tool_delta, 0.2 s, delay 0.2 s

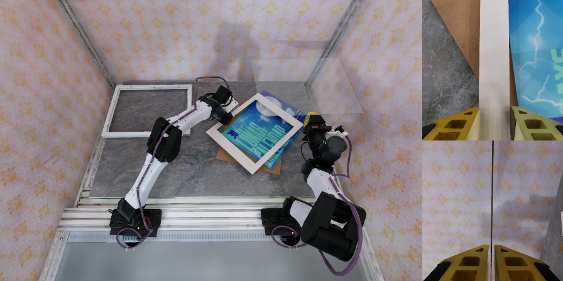R 386 603 453, -1 -7 100, -1 100 7, 2. L 80 806 585, 38 86 34, 68 -1 -73, 23. Camera 852, 0 87 49, 100 0 0

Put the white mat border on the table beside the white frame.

R500500500500500500498 L509499497501503500477
